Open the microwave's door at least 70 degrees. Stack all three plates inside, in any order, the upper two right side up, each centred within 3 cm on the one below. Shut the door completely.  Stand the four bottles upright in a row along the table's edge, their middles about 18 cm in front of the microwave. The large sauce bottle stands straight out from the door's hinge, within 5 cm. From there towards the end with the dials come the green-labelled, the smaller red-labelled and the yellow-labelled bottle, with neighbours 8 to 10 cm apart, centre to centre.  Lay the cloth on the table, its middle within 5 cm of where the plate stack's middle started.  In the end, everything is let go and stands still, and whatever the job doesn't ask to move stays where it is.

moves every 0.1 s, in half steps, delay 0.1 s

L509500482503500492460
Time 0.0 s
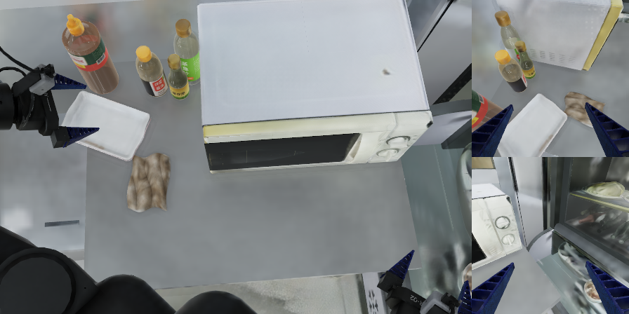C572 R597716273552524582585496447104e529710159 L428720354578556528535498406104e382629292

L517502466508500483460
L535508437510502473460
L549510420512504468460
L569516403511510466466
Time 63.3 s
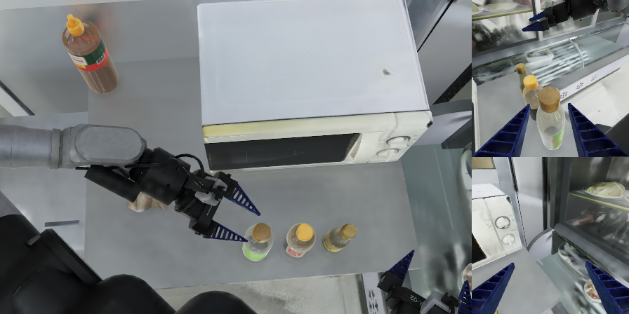C572 R597716273552524582585496447103e529710159 L510719291585533459456500410055e393664307

L391504584497480495500
L389504592497466499500
L390498596498456501500
L391494593500450500500
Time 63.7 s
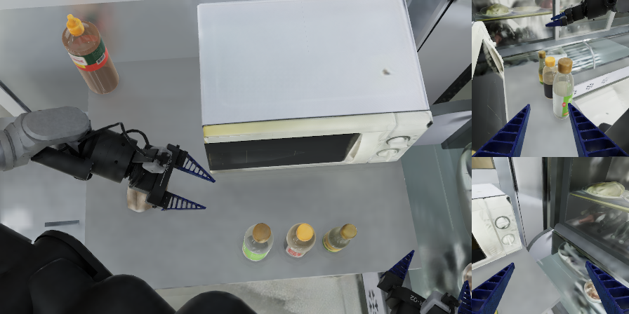C572 R597716273552524582585496447103e529710159 L488718308592529474473500404055e381658293

L393490597501442502500
L394486598499438503500
L396482598499436503500
L397482597499434503500
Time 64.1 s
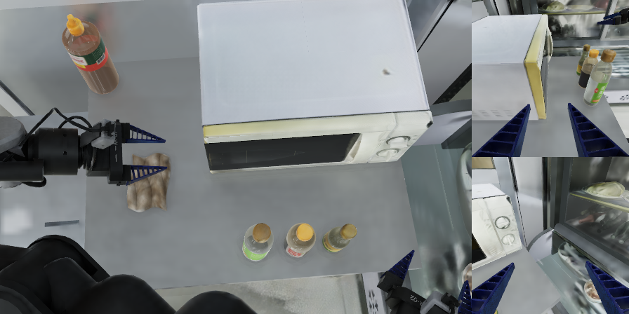C572 R597716273552524582585496447103e529710159 L466716329594530515516500401055e373654273

L398482594499436503500
L398480594499438503500
L399480596498440501500
L401482595498440501500
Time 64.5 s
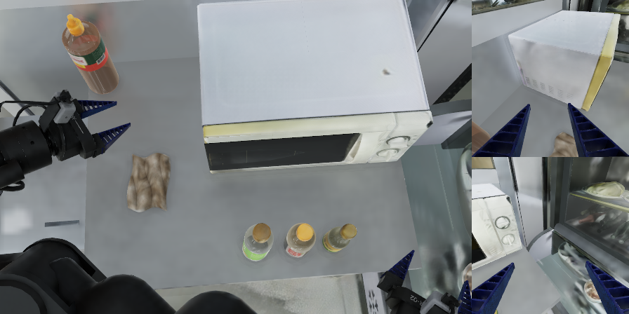C572 R597716273552524582585496447103e529710159 L444712350576532557560500420055e371653258

L399482596499440503500
L405482595499444503500
L411482597500446500500
L435490588500458500500
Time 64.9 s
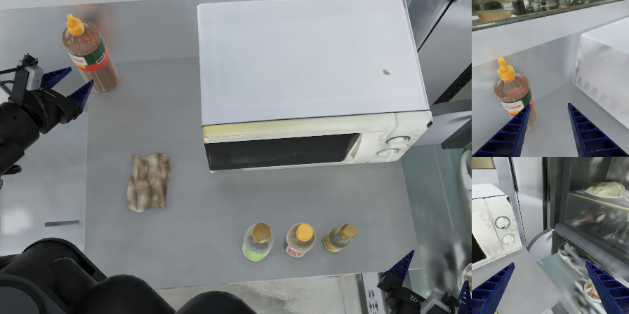C572 R597716273552524582585496447103e529710159 L422709371544534583589500454055e371655256

L454498581500468500500
L481504562500482500500
L498508543500494500500
L503506521
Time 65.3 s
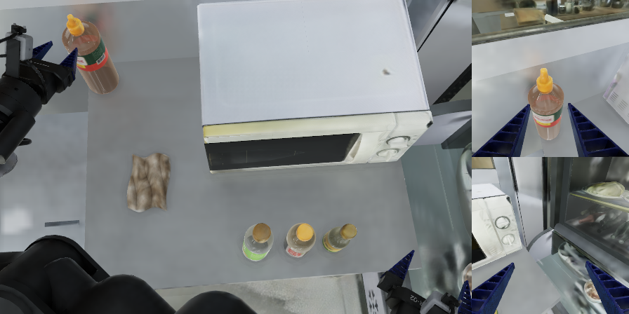C572 R597716273552524582585496447103e529710159 L414709386526534590596501472055e372659265

L501502506
hold
hold
L502504514
L504508527
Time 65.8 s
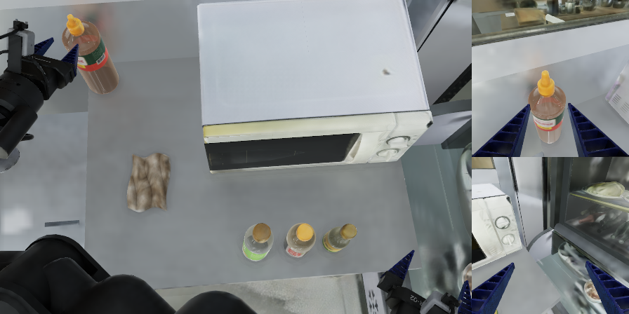C572 R597716273552524582585496447103e529710159 L414709388526534590596501473055e373660268

L507510539
L509514547
L510514544
L512514539
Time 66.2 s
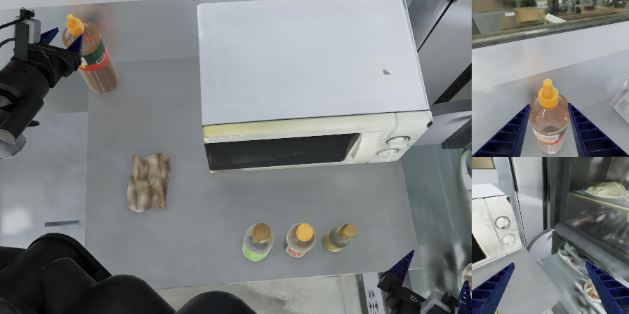C572 R597716273552524582585496447103e529710159 L415712396526534590596501472055e374661275

L510512531
L510508526
L506506513
L504500505
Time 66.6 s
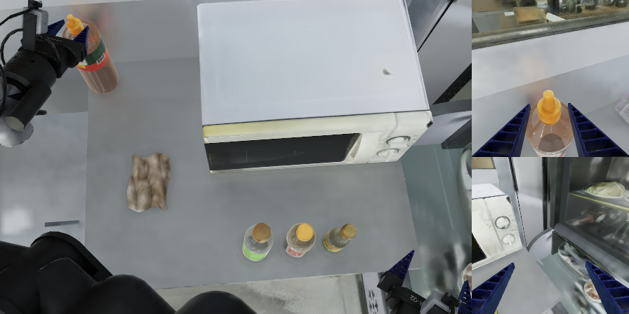C572 R597716273552524582585496447103e529710159 L416714402526534590596501473055e376663281

hold
hold
L502500499499500498460
L502500499499500498460
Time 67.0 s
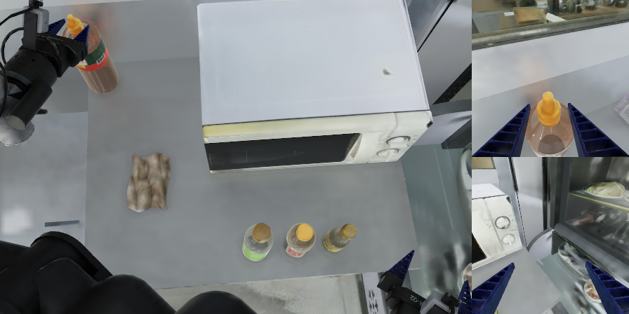C572 R597716273552524582585496447103e529710159 L416714402526534590596500473048e376664281

L500500500500500500460
L500500500500500500470
L500500500500500500470
L500500500500500500470
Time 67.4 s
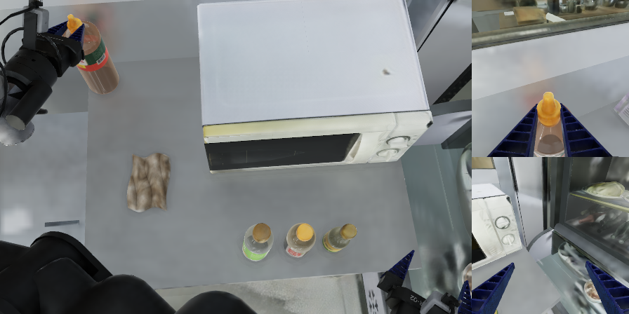C572 R597716273552524582585496447103e529710159 L417714402526534590596500473031e376663281

L500484500
L500470500
L501460502
L503464501
L501478502
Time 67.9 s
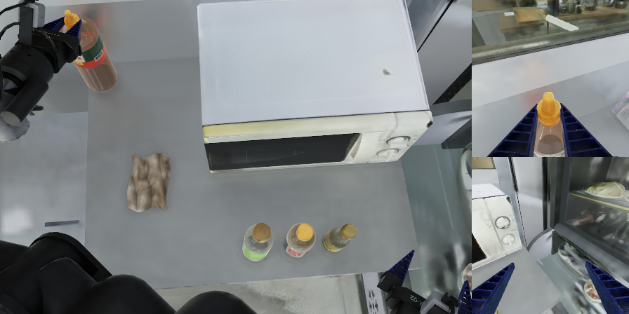C572 R597716273552524582585496447103e529710159 L416709402526535590596500473031e376659281

L501490502
L501496502
L501496502
L501496502
L501496502
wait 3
L513498485500510500490
L523498469500518500490
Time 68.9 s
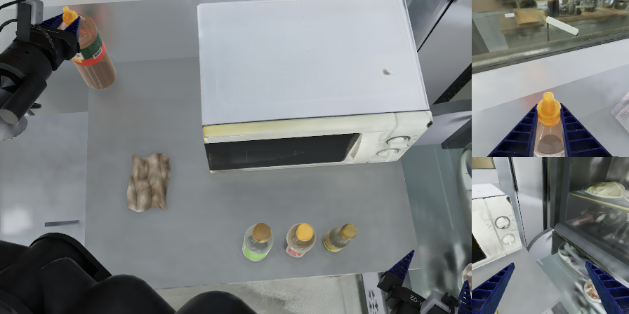C572 R597716273552524582585496447103e529710159 L417707402527534590596500471031e375657281

L536500441498530501490
L549500422501540502490
L561494403501548502490
L568490391498552501490
